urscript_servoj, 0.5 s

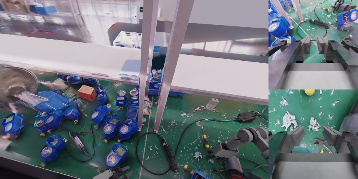R joints 87 -67 -82 -83 32 83 19, 377 -526 36, 0 0 -100, -21 -98 0, 51. L joints 85 83 -3 -99 43 59 -70, 278 24 176, 47 -60 -64, -79 -62 1, 17. Torso joints 88. Base. Camera 106 -2 954, 71 -1 -71, 0 -100 1
servoj([1.5198, -1.1640, -1.4315, -1.4499, 0.5603, 1.4429, 0.3350]) # right
rq_move(81) # right
servoj([1.4801, 1.4424, -0.0507, -1.7359, 0.7452, 1.0246, -1.2153]) # left
rq_move(196) # left
set_torso([0.088])
set_base([0.000, 0.000, 0.0000])

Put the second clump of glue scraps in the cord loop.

servoj([1.5260, -1.1719, -1.4427, -1.4052, 0.5544, 1.4038, 0.3133]) # right
rq_move(73) # right
rq_move(190) # left
set_base([0.000, 0.000, 0.0002])
